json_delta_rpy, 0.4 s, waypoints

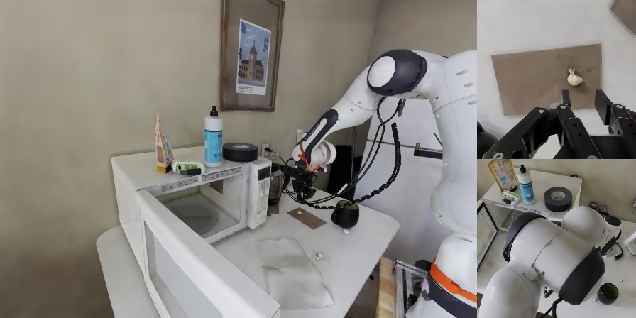R 468 -366 80, 0 1 -100, 90 -43 0, 35. Camera 193 550 544, 57 -77 -28, -79 -61 4

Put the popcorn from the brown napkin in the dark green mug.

{"arm": {"position": {"x": 3.8, "y": -7.0, "z": -9.1}, "rotation": {"roll": -0.4, "pitch": 0.2, "yaw": 1.1}, "grip": 0.38}}
